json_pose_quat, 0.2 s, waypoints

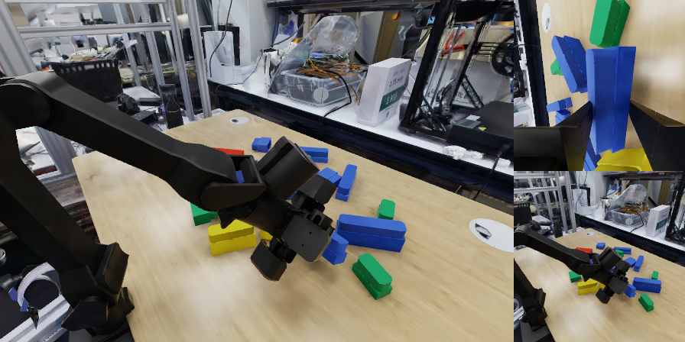R 356 -105 64, 68 -9 -73, -73 -9 -68, 38. Camera 110 -314 414, 44 71 -55, 84 -55 -4
{"arm": {"position": [0.356, -0.105, 0.064], "rotation": [0.218, -0.675, 0.639, -0.298], "gripper": 0.038}}

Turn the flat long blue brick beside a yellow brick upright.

{"arm": {"position": [0.355, -0.104, 0.040], "rotation": [0.250, -0.615, 0.691, -0.286], "gripper": 0.033}}
